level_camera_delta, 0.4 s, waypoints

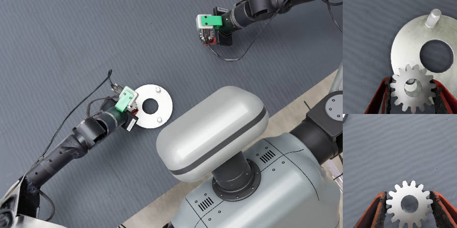R 110 1216 436, -56 83 -4, -7 1 100, 42. L -125 1250 223, 33 83 45, 81 -1 -58, 42. Camera 1301, 0 99 16, 100 0 0

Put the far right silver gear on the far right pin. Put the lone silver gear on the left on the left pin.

R500500500500500500458 L502503502502500501458
